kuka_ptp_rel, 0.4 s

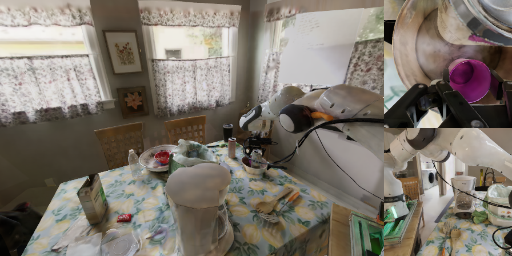R joints -29 65 -21 -66 30 118 6, 546 -460 47, -3 19 -98, 88 47 7, 51. Camera 228 477 663, 63 -69 -36, -75 -66 -7

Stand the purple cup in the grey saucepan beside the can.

PTP_REL {A1 -0.09, A2 0.36, A3 -0.15, A4 0.67, A5 0.19, A6 -0.73, A7 -0.07}
GRIP(36.3)
